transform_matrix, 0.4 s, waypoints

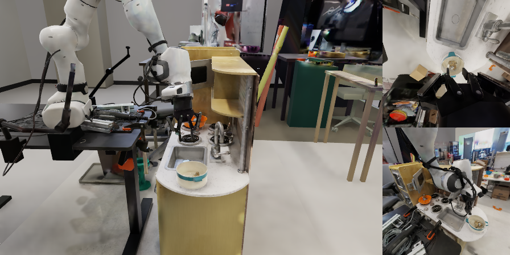R 560 -229 167, 11 -19 -98, 95 30 5, 44. Camera 664 -1162 564, -8 93 -35, 100 9 0
matrix: -0.283 0.953 0.110 0.560 0.934 0.300 -0.192 -0.229 -0.216 0.049 -0.975 0.167; gripper: 0.044

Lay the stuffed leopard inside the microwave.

matrix: -0.291 0.946 0.142 0.593 0.930 0.314 -0.191 -0.288 -0.225 0.077 -0.971 0.096
